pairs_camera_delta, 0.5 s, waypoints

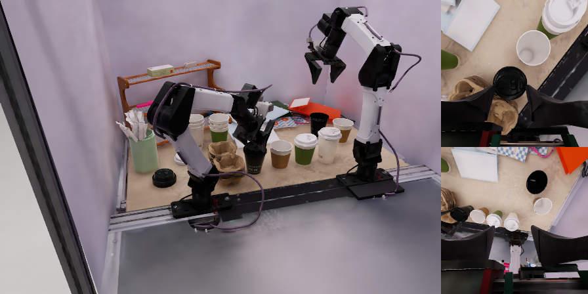R 413 -271 1226, -18 68 71, 92 -13 36, 85. L 129 -11 1142, 45 39 80, 76 31 -58, 74. Camera 675, -1 -87 -49

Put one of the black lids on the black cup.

R: grip=+1 | L: position x=+1 y=-2 z=+0 rotation rx=+0.2 ry=+0.1 rz=-0.2 grip=+12
